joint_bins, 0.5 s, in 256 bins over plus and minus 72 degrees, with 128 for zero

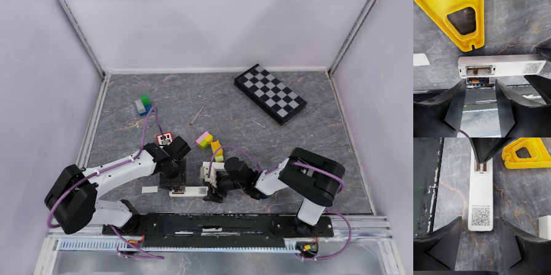R joints 58 100 25 42 -30 -16, 127 43 21, -3 88 -47, 100 3 -2, 56. L joints -44 76 42 -47 -1 -46, 134 146 55, 12 -10 -99, 3 -99 10, 43. Camera -161 7 953, 49 3 -87, 1 -100 -3

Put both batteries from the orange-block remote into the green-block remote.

128 128 128 128 128 128 171 128 128 128 128 128 128 98
